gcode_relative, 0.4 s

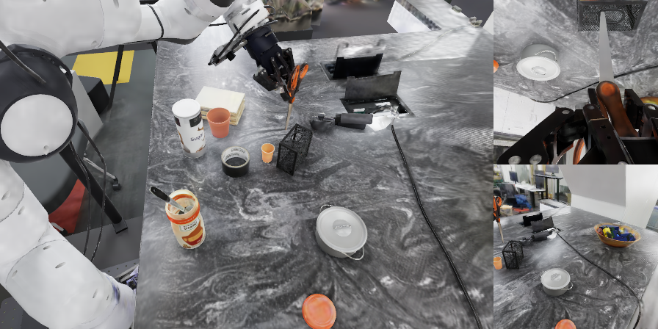R 572 226 264, 39 -52 -76, 82 58 2, 31. Camera 284 -285 697, 21 59 -78, 94 -33 0

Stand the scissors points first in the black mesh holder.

G91 G1 X1.6 Y1.3 Z-4.8 A-0.7 B-0.5 C0.1 S0.3
